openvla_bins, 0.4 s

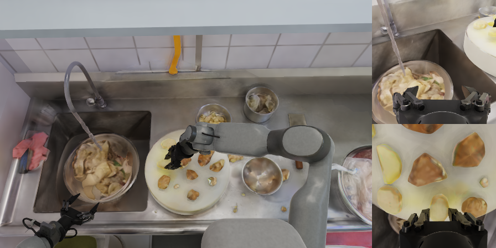R -88 170 1192, -48 41 78, 2 89 -46, 38. L -388 299 1110, 31 -39 87, 92 36 -17, 89. Camera 1255, -1 -45 -89

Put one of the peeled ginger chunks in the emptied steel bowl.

197 117 96 135 131 133 0 128 128 128 128 128 128 255
